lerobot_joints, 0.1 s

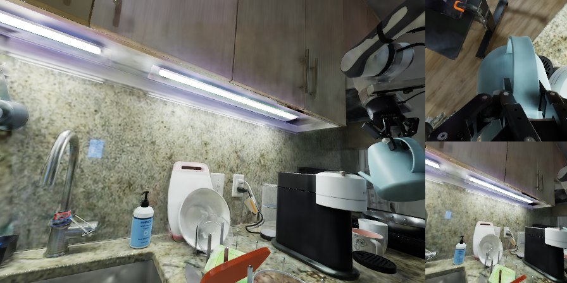R joints 42 34 -95 -100 31 78 10, 418 -260 401, -21 24 -95, 92 38 -10, 28. Camera 492 490 292, 67 -73 14, -74 -66 9
{"j1.pos": 42.2, "j2.pos": 34.2, "j3.pos": -95.0, "j4.pos": -100.0, "j5.pos": 31.0, "j6.pos": 77.9, "j7.pos": 9.7, "grip.pos": 32}

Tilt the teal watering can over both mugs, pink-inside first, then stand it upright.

{"j1.pos": 61.4, "j2.pos": 36.2, "j3.pos": -109.4, "j4.pos": -110.8, "j5.pos": 30.0, "j6.pos": 83.1, "j7.pos": 6.0, "grip.pos": 1}
